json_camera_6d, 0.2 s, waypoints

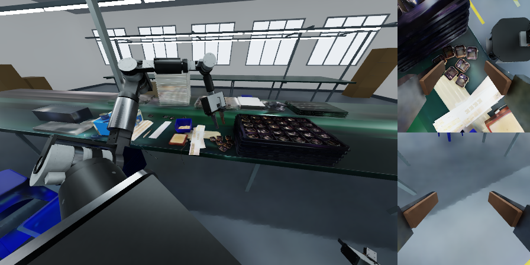R 756 572 547, 47 21 86, 78 36 -51, 74. L 120 -46 621, 31 92 26, -68 40 -61, 59. Base. Head 40 33. Camera 437, 0 -84 -54
{"right": {"position": [0.756, 0.572, 0.547], "rotation": [0.414, -0.910, -0.003, 0.782, 0.358, -0.510], "gripper": 0.074}, "left": {"position": [0.120, -0.046, 0.621], "rotation": [0.664, -0.017, -0.748, -0.680, 0.403, -0.613], "gripper": 0.059}, "base": [0.000, 0.000, 0.000], "head": [0.697, 0.575]}

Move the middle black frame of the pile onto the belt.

{"right": {"position": [0.756, 0.572, 0.547], "rotation": [0.415, -0.910, -0.002, 0.782, 0.358, -0.510], "gripper": 0.074}, "left": {"position": [0.124, -0.038, 0.629], "rotation": [0.450, 0.077, -0.890, -0.868, 0.274, -0.415], "gripper": 0.058}, "base": [0.000, 0.000, 0.000], "head": [0.695, 0.574]}
